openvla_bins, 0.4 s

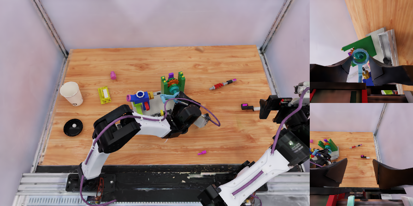R 407 -6 731, 1 -73 68, 100 -2 -4, 85. L 116 -18 1003, 25 -55 80, -25 76 60, 58. Camera 955, -4 -51 -86

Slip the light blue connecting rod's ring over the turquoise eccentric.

128 128 128 128 128 128 255 125 122 134 149 121 131 50
